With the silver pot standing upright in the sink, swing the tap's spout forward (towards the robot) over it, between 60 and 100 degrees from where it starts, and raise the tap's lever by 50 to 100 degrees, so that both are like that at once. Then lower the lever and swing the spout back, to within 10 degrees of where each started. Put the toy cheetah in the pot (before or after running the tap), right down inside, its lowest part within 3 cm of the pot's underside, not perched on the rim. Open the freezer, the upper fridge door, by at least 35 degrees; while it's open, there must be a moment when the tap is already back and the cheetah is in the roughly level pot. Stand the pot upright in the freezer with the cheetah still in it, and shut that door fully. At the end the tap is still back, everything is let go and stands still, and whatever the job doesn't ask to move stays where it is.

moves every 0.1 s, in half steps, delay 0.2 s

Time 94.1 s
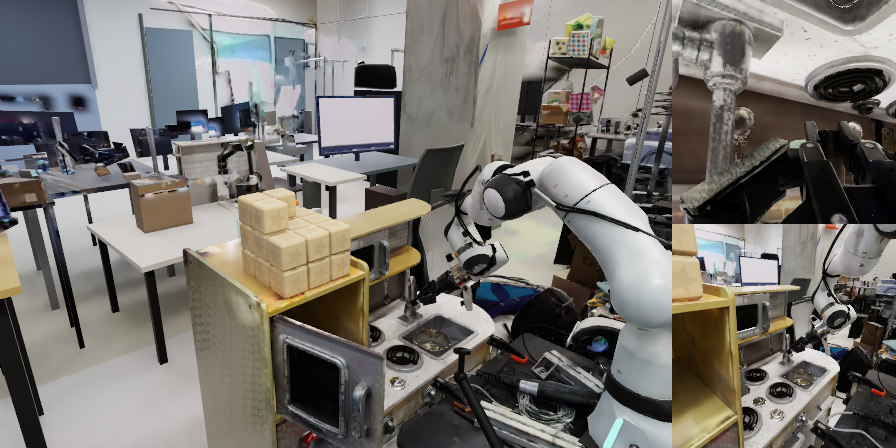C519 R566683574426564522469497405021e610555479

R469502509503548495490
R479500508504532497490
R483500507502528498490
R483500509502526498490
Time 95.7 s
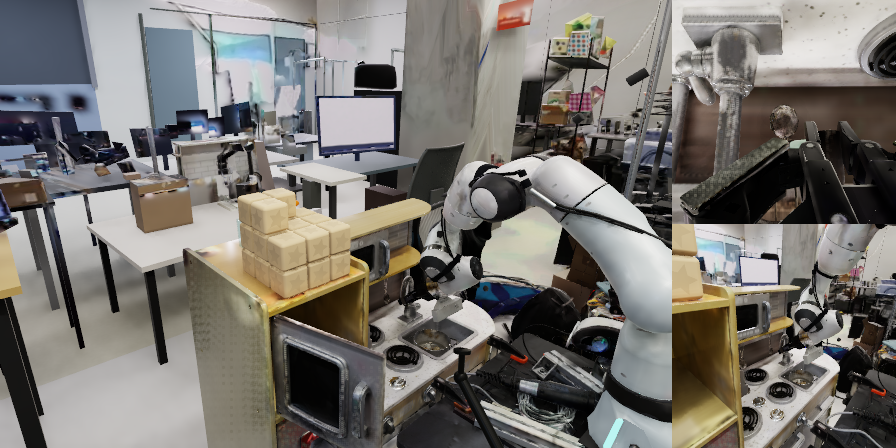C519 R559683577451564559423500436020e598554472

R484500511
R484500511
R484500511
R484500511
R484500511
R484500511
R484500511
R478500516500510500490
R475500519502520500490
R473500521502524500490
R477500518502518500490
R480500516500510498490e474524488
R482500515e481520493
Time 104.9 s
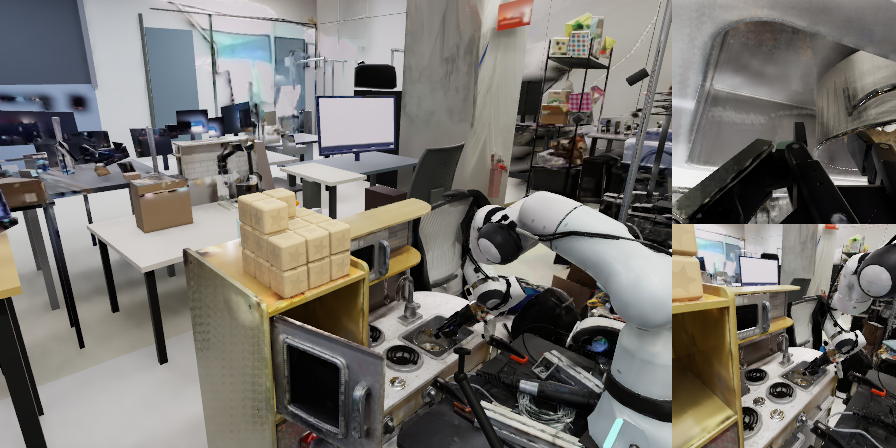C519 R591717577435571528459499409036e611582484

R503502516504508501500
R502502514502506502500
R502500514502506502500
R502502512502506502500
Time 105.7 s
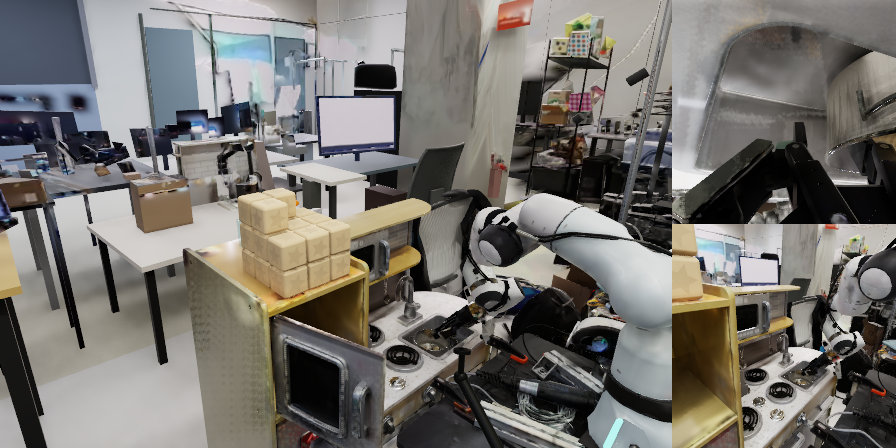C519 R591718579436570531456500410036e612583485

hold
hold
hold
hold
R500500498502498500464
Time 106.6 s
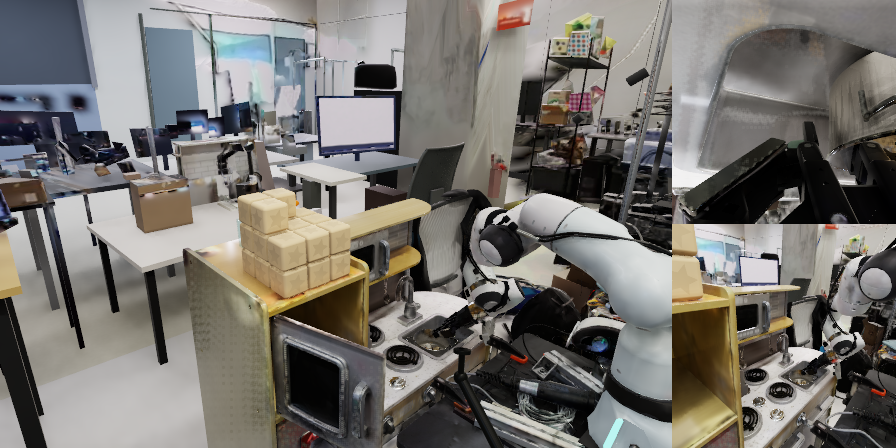C519 R591718580436570532456501410018e612583485

R502500498500500500493
R502500498500500500493
R502500498500500500493
hold
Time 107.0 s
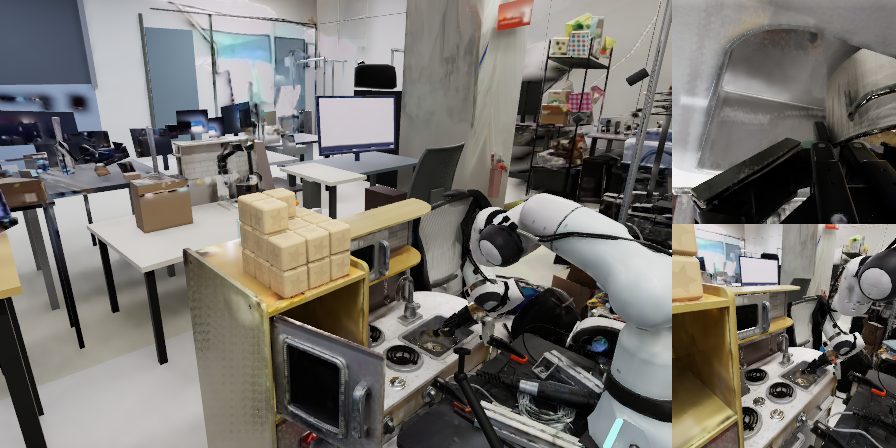C519 R591718580436570532456501410007e612583485

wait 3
R502464498
R502430498
R502396498
R499368496
R494350475
R490344451494496501493
R488346415492496501493
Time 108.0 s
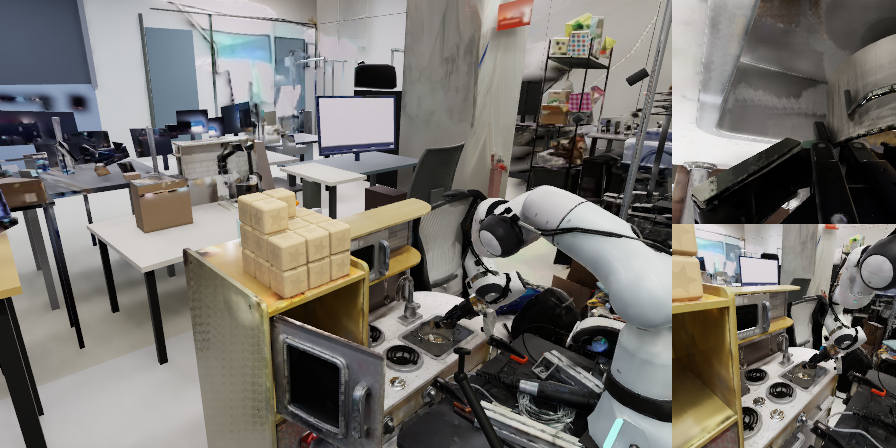C519 R592706582437569534455503411007e611573484

R490384418492496501493
R489386398492496503493
R491384386494496503493
R493372373494496503493
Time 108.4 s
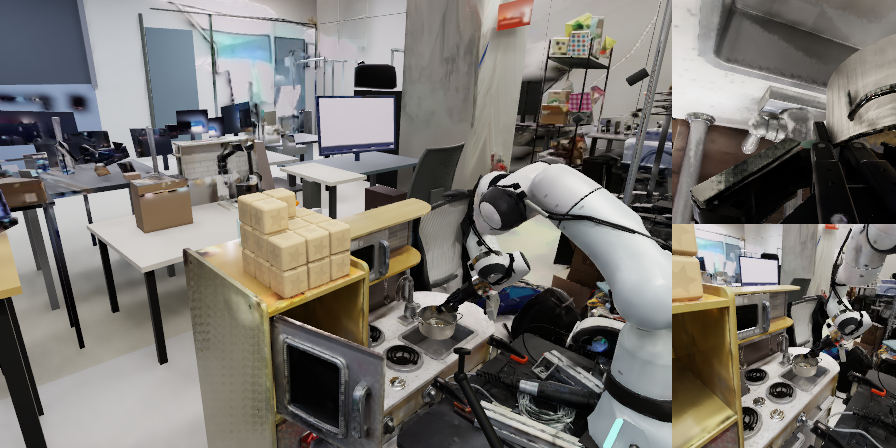C519 R591689576437570534456503410007e608556478

R493392400496496503493
R493380398
R494374393
R496364383
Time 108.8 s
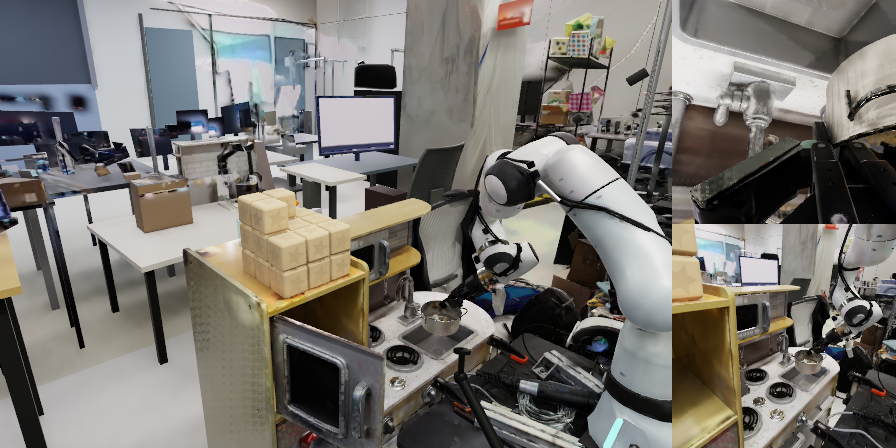C519 R590679564436570532457502410007e608542471

R496388407
R493380402
R495376397
R495366387498496502493
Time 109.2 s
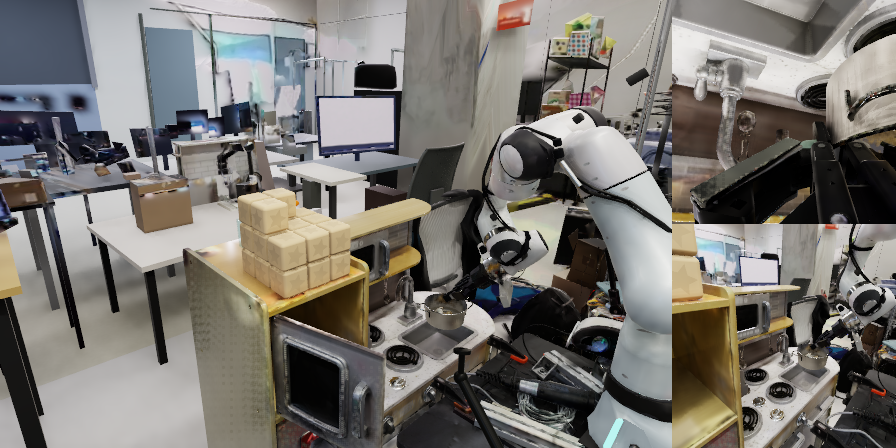C519 R589665551436570532457502410007e611527461

R495388412
R492378408497498507493
R493374402497500507493
R494364392497500507493
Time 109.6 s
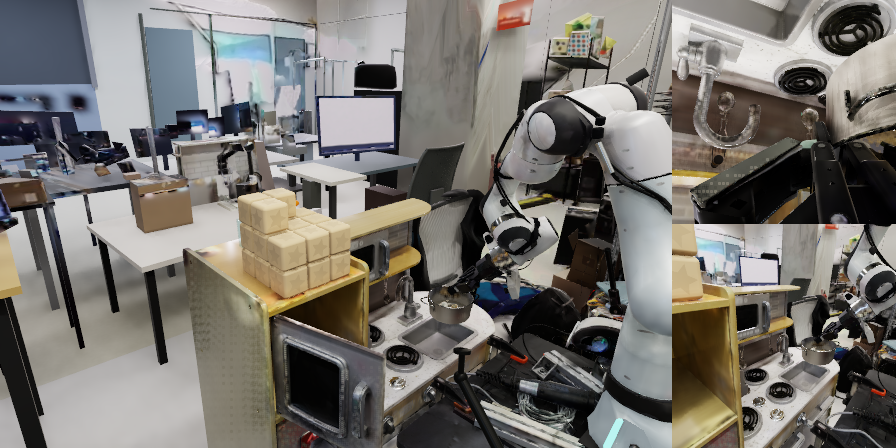C519 R589651538437571531459503409007e621513447

R491386414497502507493
R490376408497502509493
R492374404495502509493
R492364394495500509493
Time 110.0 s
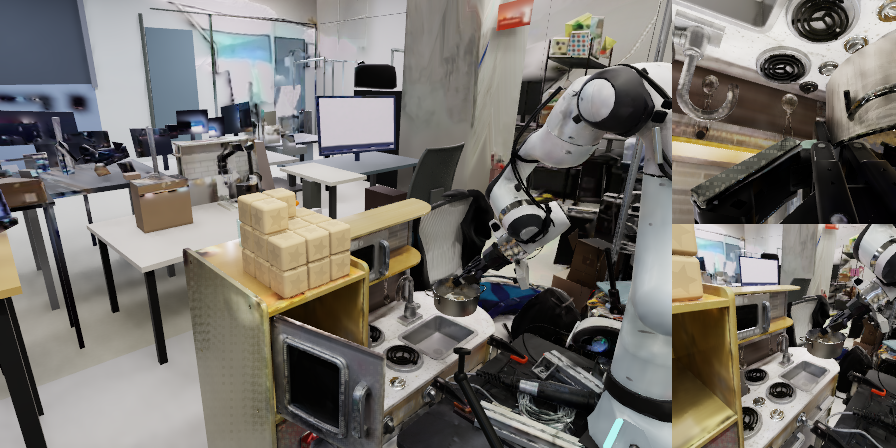C519 R588638526437572530460504408007e636504432

R488388419498502511493
R491414445500502512493
R495446470500504510493
R500472488497504507493
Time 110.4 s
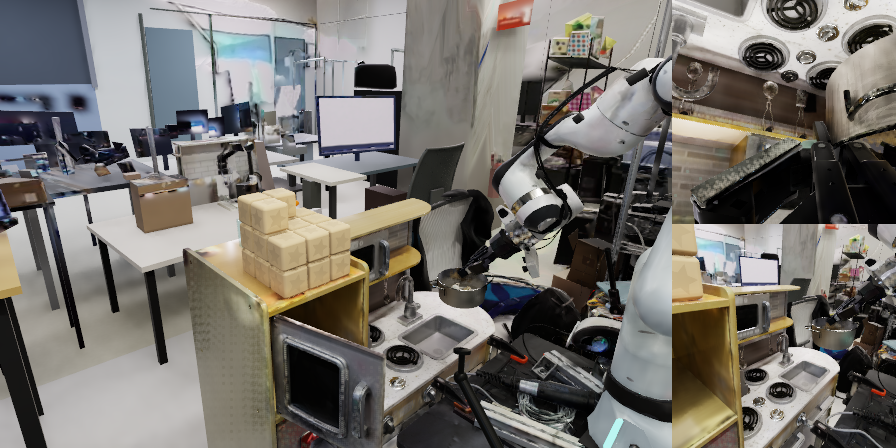C519 R587624514436571529461503408007e652501419

R499484496497504505493
R498486502
R499486504
R499488504
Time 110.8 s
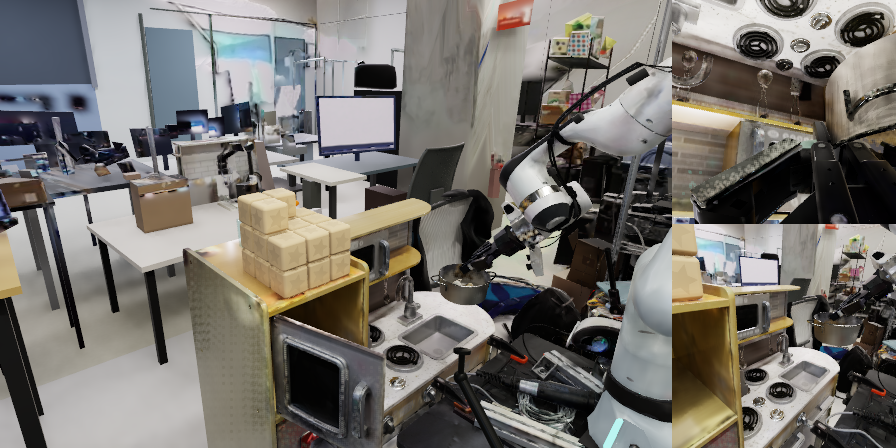C519 R587622512435570529461502408007e658501415

R499490504
R500494502
hold
hold
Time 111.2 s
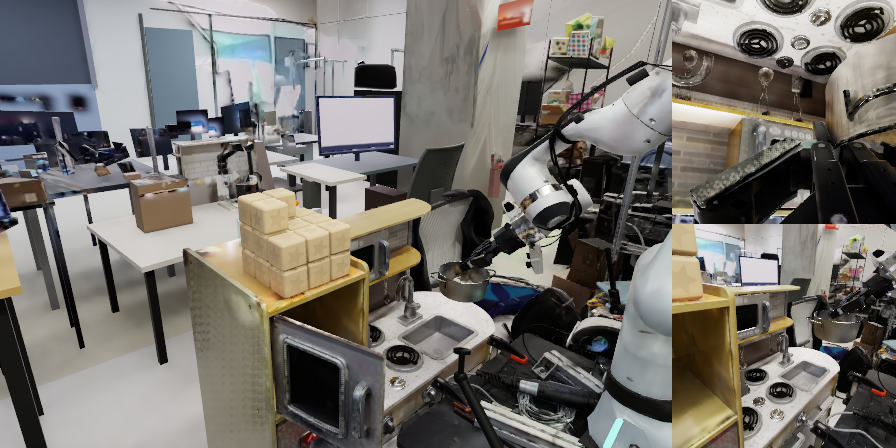C519 R587620512435570530459501409007e659501414

hold
hold
hold
hold
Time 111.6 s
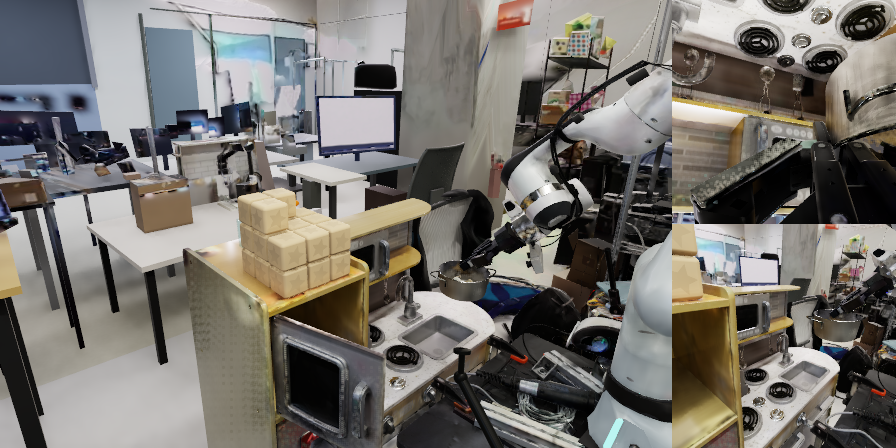C519 R587620513435569530459501409007e660501414

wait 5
Re498500500
R498500502e500500500
R498498500500498498493e502500502
R496494501e506502501
R496492503498496498493e510502500
R494486503e514502500
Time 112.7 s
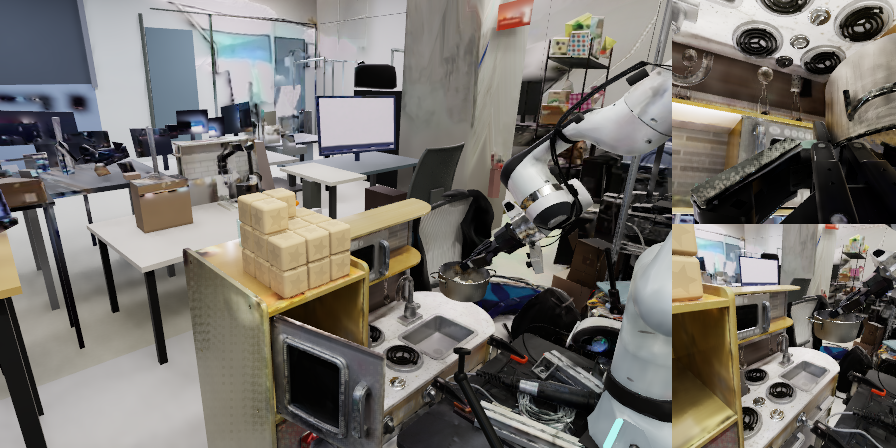C519 R587621512435570529461501408007e660501414

R492482503496496499493e518504497
R490478504e522504498
R489476504496496501493e526506498
R487474504496496501493e528506499
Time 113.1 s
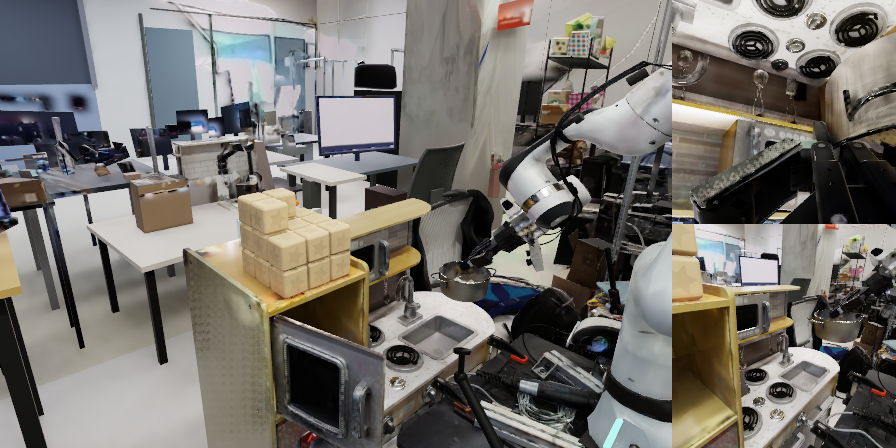C519 R587620512435572526464501407007e662502415

R487474504496496499493e531508501
R485472505496496499493e533508503
R483472505496496499493e535510504
R483470505495496497493e538512506
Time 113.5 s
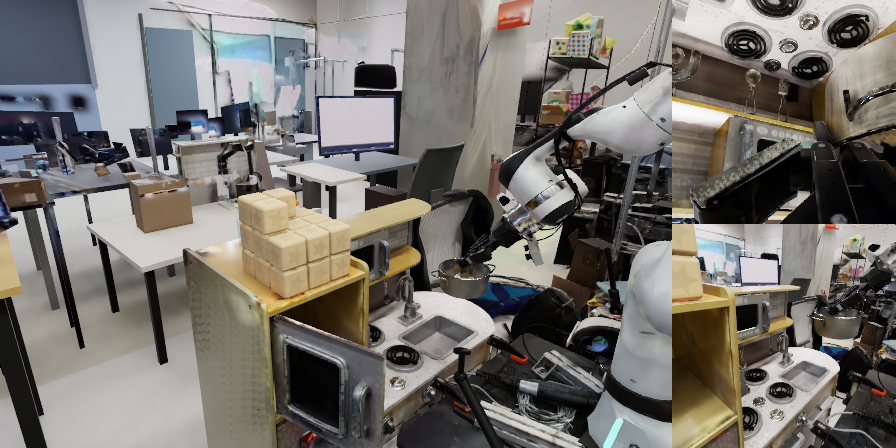C519 R585618512435573522468500405007e666503415

R483470505495496497493e538512508
R483470505495498497493e540514509
R481472505495498497493e540516511
R481474505497498496493e541518515
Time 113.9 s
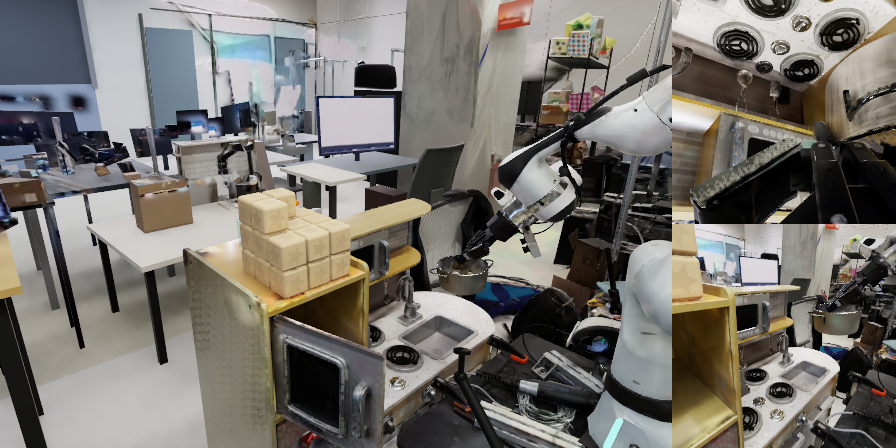C519 R583615511437575518471499404007e670504415

R478474504497498496493e542518519
R476476504e542520521
R476476502498500498493e543522523
R474480500498500498493e543524527
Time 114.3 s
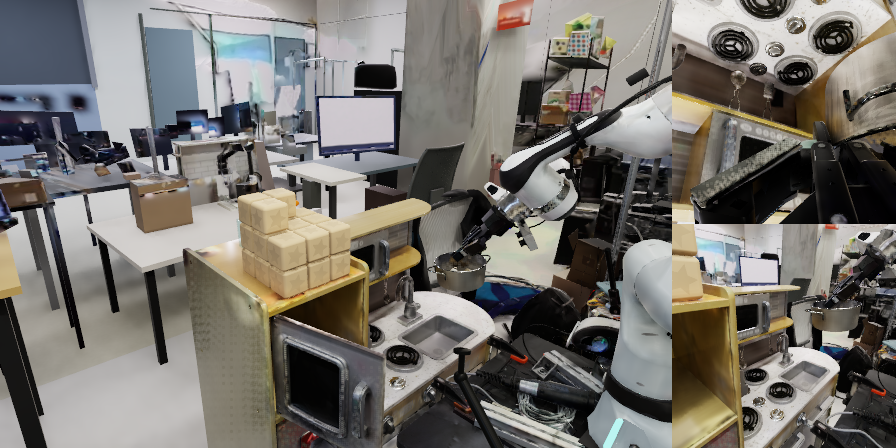C519 R580613510439578515475499403007e677507418

R474482500499500496493e544526529
R471484499e542528533
R471486499500500498493e541530536
R471488497e539530538
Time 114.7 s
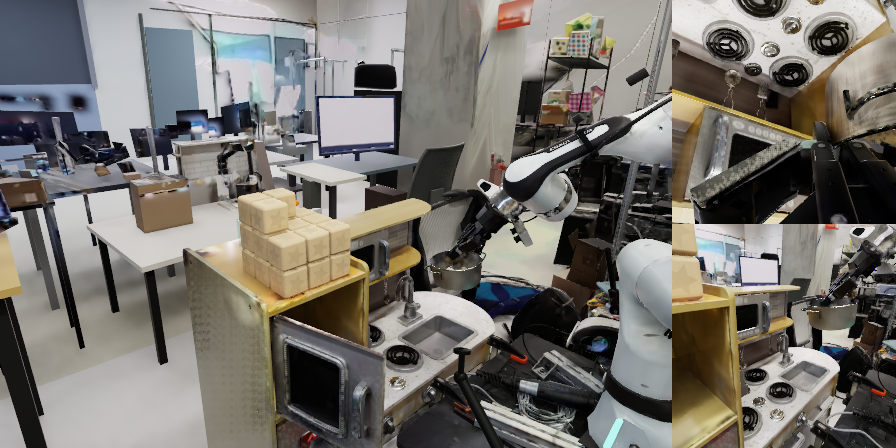C519 R577611509442580514477500403007e683510422

R471490495502500500493e537532538
R471494495e535534541
R468496493e534536543
R468500491502504502493e530536548
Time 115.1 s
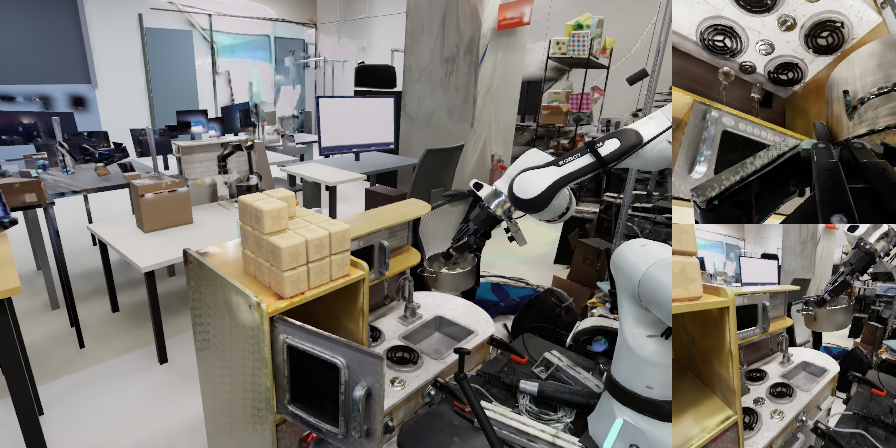C519 R572611506443581513479502402007e688515428

R468502489e528538548
R467506487503502504493e525538549
R467508485e523540551
R467510485501502504493e519540552
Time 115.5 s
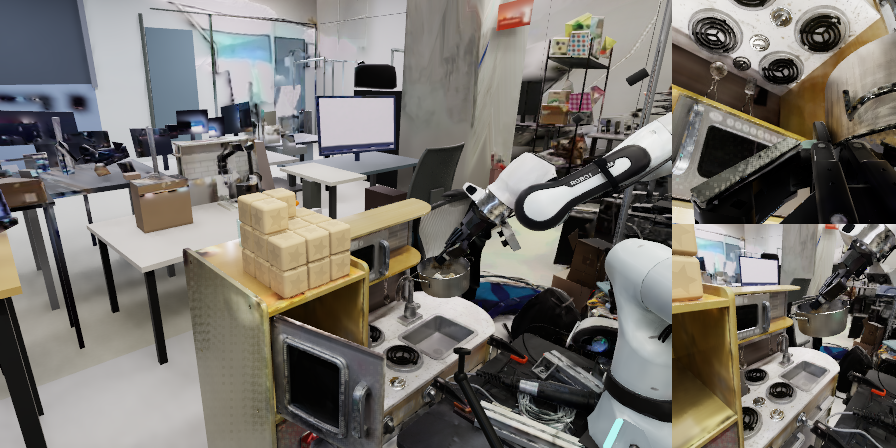C519 R567613503443581514480503402007e692519434

R467512483501502506493e517540550
R469514485501504506493e513540551
R471516485501504506493e511540551
R471518483501504506493e508540549
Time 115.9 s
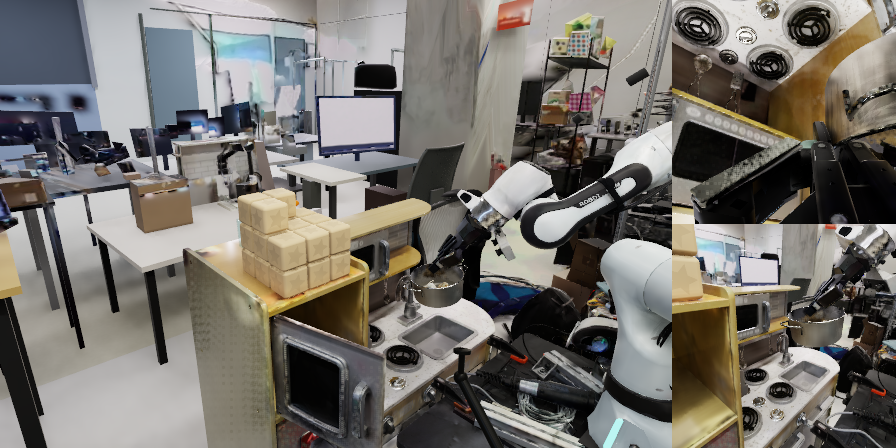C519 R561616496441579514482504402007e695526442

R471520483501502508493e506540548
R473520484501502508493e504540548
R475522484501502508493e502538546
R475520486501504508493e499536543
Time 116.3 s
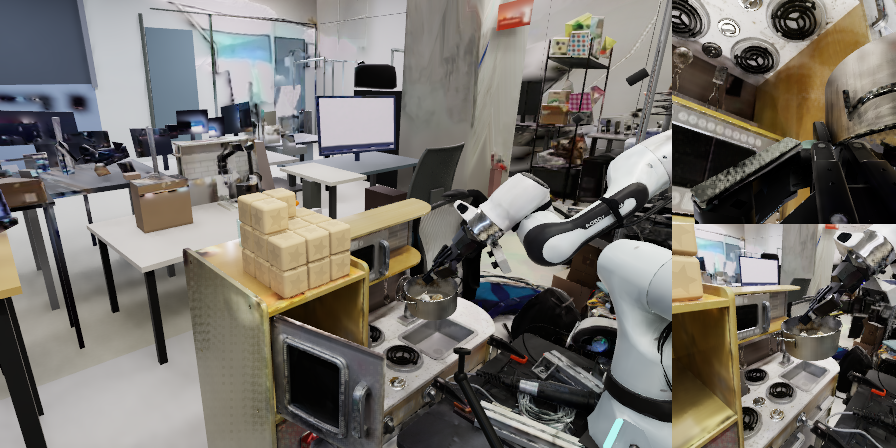C519 R556621488438577513484504401007e696531449

R478520488501504508493e497536541
R478520490499502508493e497534539
R480520491499502508493e494532536
R483520493499502508493e494528534
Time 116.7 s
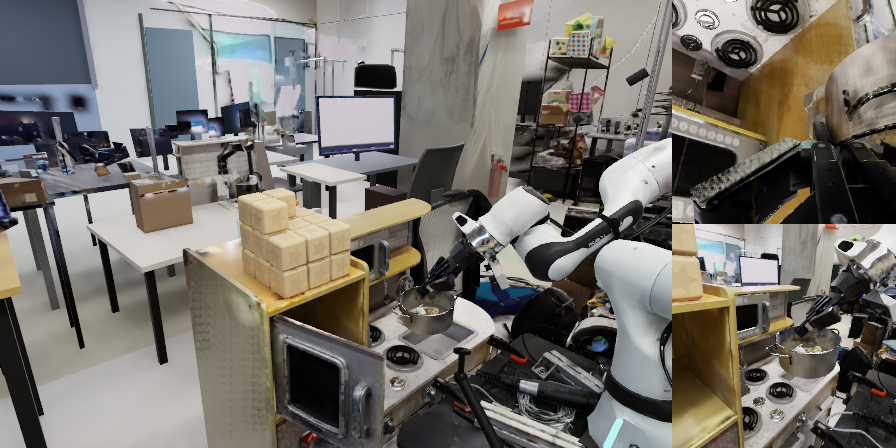C519 R553624481435575512486503401007e696536455

R485518496499504506493e493526530
R486518500501504506493e492524526
R489516504501504504493e494520523
R491514508501504504493e493518519
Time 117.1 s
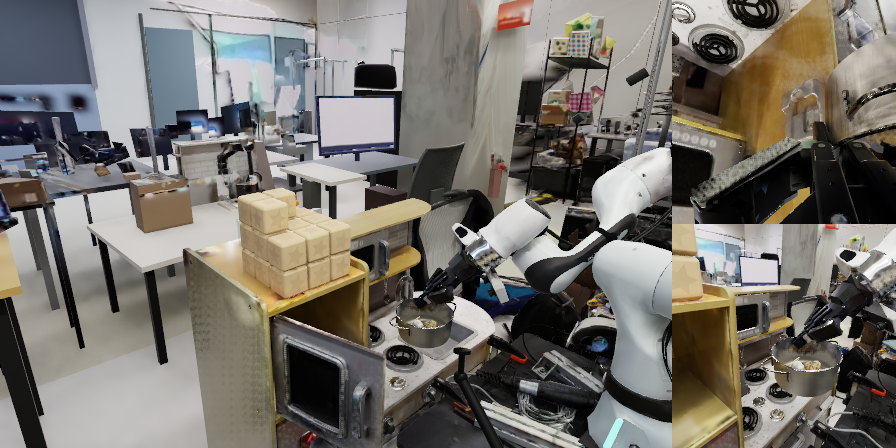C519 R550628474432573509488501401007e695541460

R492512514e494514515
R495510519501506504493e496512513
R496506525502506502493e495508509
R499504531502506502493e497504505
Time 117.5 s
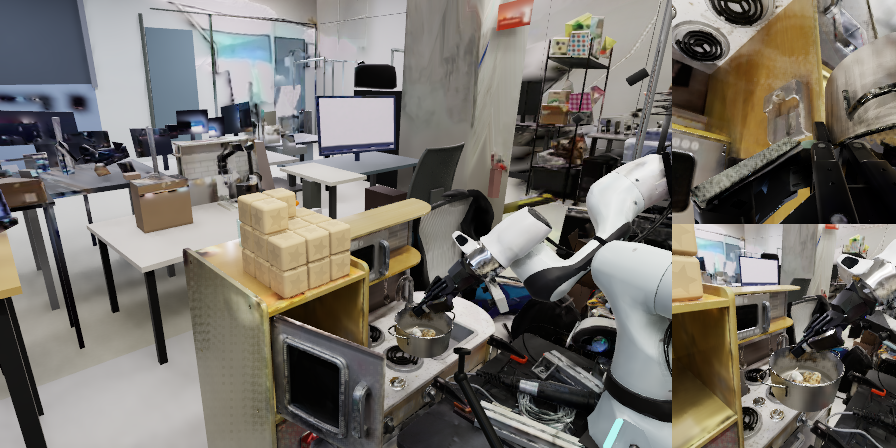C519 R548631469430571507490499401007e694544463

R500500536502506500493e498500502
R501500540504506499493
R501498540504508499493
R503498540504506499493
